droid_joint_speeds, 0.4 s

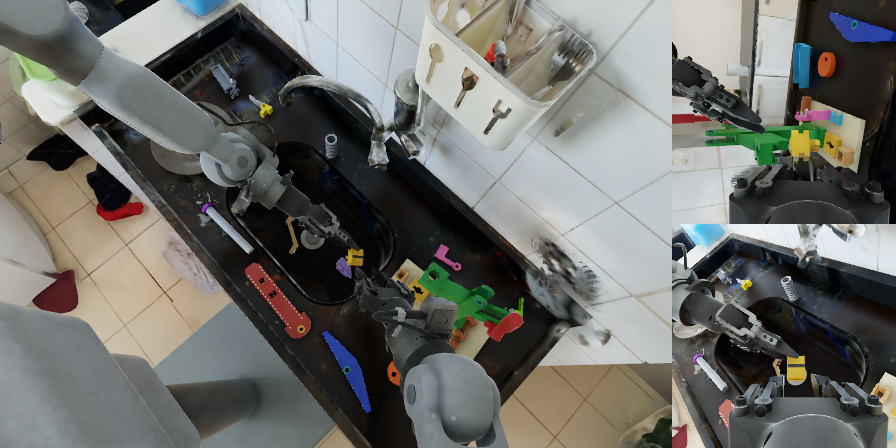R joints 65 32 -116 116 113 -21 -9, 448 -71 365, 25 66 -71, 69 -63 -35, 33. L joints -48 -55 124 -103 9 -9 -32, 471 -14 324, 24 -89 -39, -11 38 -92, 19. Camera 293 -157 1080, 23 25 -94, 73 -68 0

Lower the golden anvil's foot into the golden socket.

[-0.05, 0.07, 0.00, -0.02, 0.03, 0.07, 0.02, 0.62, 0.01, 0.01, -0.02, 0.00, 0.01, 0.00, 0.01, 1.00]
